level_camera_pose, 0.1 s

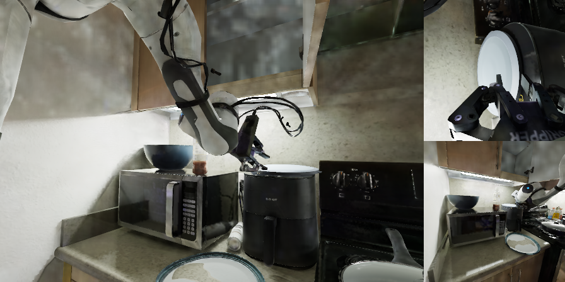R 189 22 737, 81 40 44, -27 91 -32, 39. Camera 359, 0 -7 100, 100 -1 0
R547506434581540544473591468039

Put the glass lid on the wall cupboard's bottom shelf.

R540504420583539538462592489064
